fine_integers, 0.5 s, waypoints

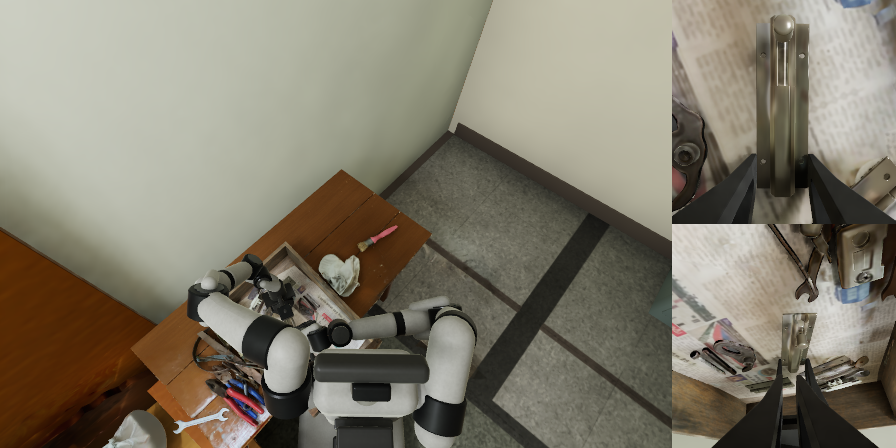R 192 183 90, 37 27 -89, -47 88 7, 8. L 281 246 21, -36 -17 -92, -45 89 1, 31. Camera -95 44 1244, 51 2 -86, 2 -100 -1
19183,18279,8956,-6361,26126,2494,827,28053,24626,2131,6379,-26629,1170,3147

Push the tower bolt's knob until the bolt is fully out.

18983,19648,3823,-6483,25644,1727,424,28446,24726,2028,6492,-26704,1280,0
